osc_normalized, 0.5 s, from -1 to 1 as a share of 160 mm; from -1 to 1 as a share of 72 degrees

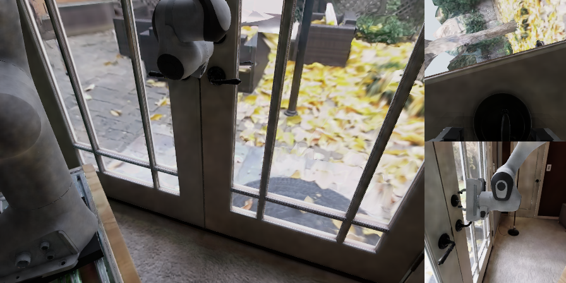R 550 271 315, 79 61 1, -16 22 -96, 58. Camera 81 -498 560, 42 69 -59, 85 -52 -1

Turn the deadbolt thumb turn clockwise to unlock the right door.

[0.002, 0.002, -0.003, 0.000, 0.000, 0.000, -0.54]
